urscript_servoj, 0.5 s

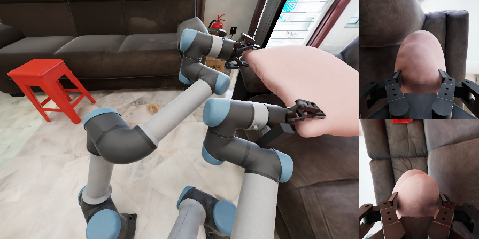R joints -209 -134 123 -146 -152 115, 163 -437 617, -5 -98 -18, 10 17 -98, 60. L joints -231 -60 49 -150 -129 -75, 488 -395 672, -2 -97 -24, -8 -24 97, 55. Camera -70 -55 914, 68 -4 -74, -7 -100 -1
servoj([-3.6519, -2.3405, 2.1408, -2.5561, -2.6515, 2.0028]) # right
rq_move(75) # right
servoj([-4.0336, -1.0530, 0.8504, -2.6264, -2.2430, -1.3041]) # left
rq_move(90) # left

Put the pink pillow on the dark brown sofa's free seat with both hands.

servoj([-3.7577, -2.2924, 2.2334, -2.8777, -2.5993, 1.8331]) # right
rq_move(183) # right
servoj([-4.0573, -0.9658, 0.8395, -2.7888, -2.2826, -1.3714]) # left
rq_move(206) # left
